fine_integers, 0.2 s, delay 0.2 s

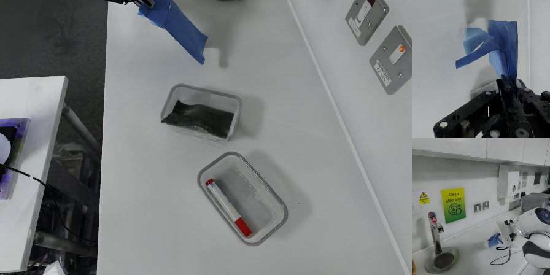R 505 191 172, 71 -22 -67, 65 -18 74, 6. Camera 598 -340 555, 3 45 -89, 100 -7 0
50513,19109,17192,19073,14412,6234,640

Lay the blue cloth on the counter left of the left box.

46341,20499,10952,18511,13950,6914,3
